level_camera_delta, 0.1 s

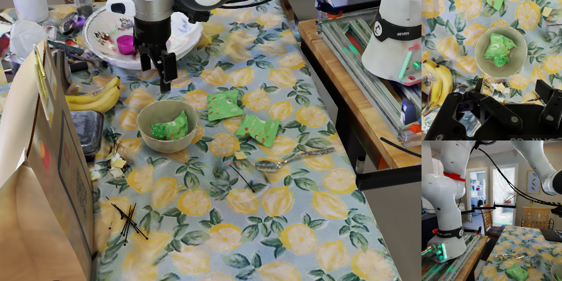R -121 805 1020, -2 100 -3, 53 -2 -85, 88. Camera 998, 0 70 72, 100 0 0

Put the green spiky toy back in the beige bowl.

R511500509503500498500
